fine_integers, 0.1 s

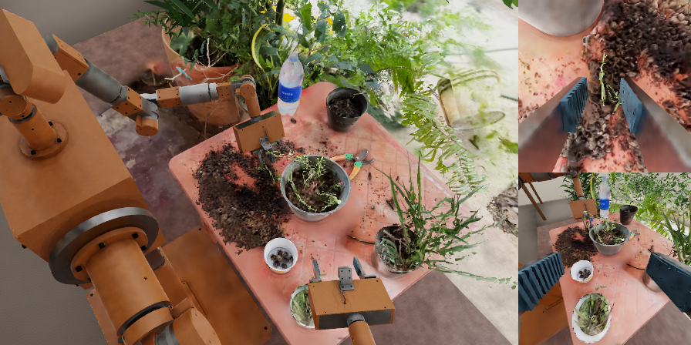R 386 -343 297, 44 75 -50, 86 -50 0, 88. L 517 115 62, -7 -48 -87, -99 13 0, 33. Camera 67 -482 1189, 30 43 -85, 82 -57 0
38612,-34269,29650,-20476,-11791,-11807,8800,51713,11529,6158,17982,-20435,4616,3334

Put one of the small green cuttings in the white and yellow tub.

38624,-34282,29632,-20477,-11790,-11807,8800,51713,11529,6158,17972,-20456,4646,3183
